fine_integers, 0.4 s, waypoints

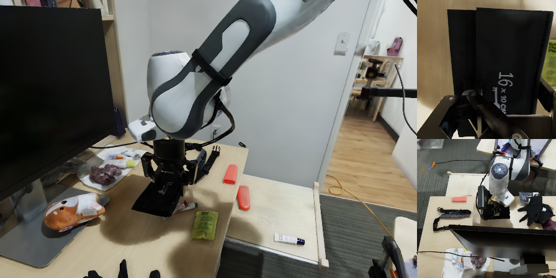R 633 -10 99, -1 0 -100, -93 -36 1, 65. Camera 266 379 526, 49 -74 -46, -82 -57 5
63266,-1042,9863,25918,-17689,-75,6466

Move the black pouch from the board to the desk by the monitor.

69775,5354,3594,25610,-18098,28,2445
